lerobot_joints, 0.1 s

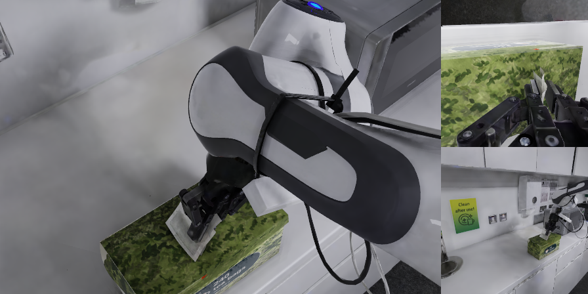R joints -4 6 -9 -110 30 109 -21, 572 -18 167, 2 45 -89, 6 89 45, 15. Camera 286 182 805, 47 -39 -79, -64 -77 0
{"j1.pos": -4.3, "j2.pos": 6.2, "j3.pos": -8.7, "j4.pos": -110.3, "j5.pos": 30.3, "j6.pos": 109.1, "j7.pos": -21.5, "grip.pos": 17}

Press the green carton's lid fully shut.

{"j1.pos": -4.2, "j2.pos": 6.9, "j3.pos": -8.5, "j4.pos": -109.9, "j5.pos": 32.2, "j6.pos": 107.6, "j7.pos": -23.8, "grip.pos": 25}
